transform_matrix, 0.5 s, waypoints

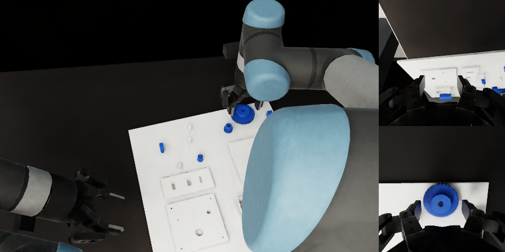R 697 -162 42, -1 0 -100, 24 -97 -1, 63. L 402 130 98, 5 -67 -74, 100 7 0, 51. Camera 153 -10 755, 57 -1 -82, -2 -100 0
right matrix: 0.972 0.236 -0.008 0.697 0.236 -0.972 0.003 -0.162 -0.007 -0.005 -1.000 0.042; gripper: 0.063
left matrix: -0.052 0.998 0.046 0.402 0.741 0.069 -0.668 0.130 -0.670 0.000 -0.742 0.098; gripper: 0.051

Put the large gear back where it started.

right matrix: 0.972 0.236 0.002 0.698 0.236 -0.972 0.004 -0.162 0.003 -0.003 -1.000 0.050; gripper: 0.085
left matrix: -0.052 0.998 0.046 0.402 0.740 0.069 -0.669 0.130 -0.670 0.000 -0.742 0.098; gripper: 0.052
